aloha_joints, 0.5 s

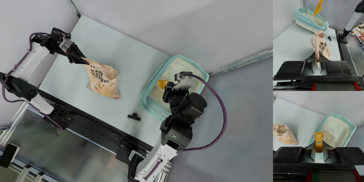R joints -5 106 130 -63 -23 -16, 455 -281 368, 74 34 -58, 40 -92 -2, 21. L joints 7 118 105 -70 82 68, 413 195 238, 14 -98 -12, -95 -17 27, 11. Camera 313 -176 907, 11 4 -99, 44 -90 1
[0.118, 2.066, 1.825, -1.228, 1.439, 1.190, 0.13, -0.080, 1.853, 2.267, -1.096, -0.405, -0.278, 0.24]

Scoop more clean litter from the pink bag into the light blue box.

[0.101, 1.841, 1.611, -1.379, 1.423, 1.720, 0.00, 0.087, 1.252, 1.645, -0.818, -0.634, -0.330, 0.00]
